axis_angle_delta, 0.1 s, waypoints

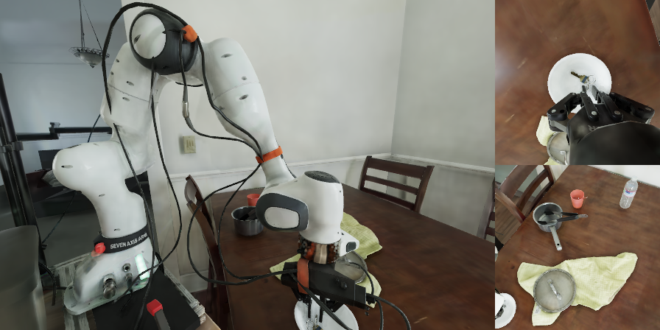R 272 -447 25, 0 0 -100, -35 94 0, 22. Camera -112 -629 483, 68 70 -21, 71 -70 -4

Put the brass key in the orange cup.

position: 0.1 -0.2 -0.3; rotation: 0.34 0.07 -0.94 0.7; gripper: 2.2
